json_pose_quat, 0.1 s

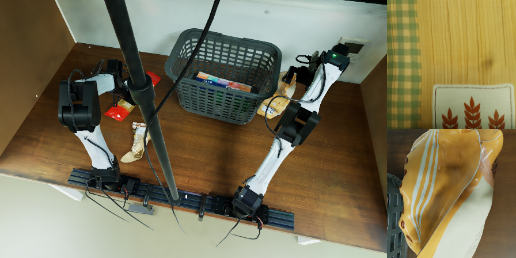R 516 -402 194, 46 25 -85, 0 -96 -29, 118. L 399 295 73, 42 -17 -89, -37 -93 -1, 76. Camera -222 -116 963, 49 10 -86, 20 -98 0
{"right": {"position": [0.516, -0.402, 0.194], "rotation": [0.140, -0.961, 0.035, -0.234], "gripper": 0.118}, "left": {"position": [0.399, 0.295, 0.073], "rotation": [0.042, 0.954, -0.186, 0.231], "gripper": 0.076}}

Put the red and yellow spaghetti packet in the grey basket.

{"right": {"position": [0.516, -0.401, 0.192], "rotation": [0.140, -0.961, 0.036, -0.234], "gripper": 0.119}, "left": {"rotation": [0.042, 0.954, -0.187, 0.231], "gripper": 0.036}}
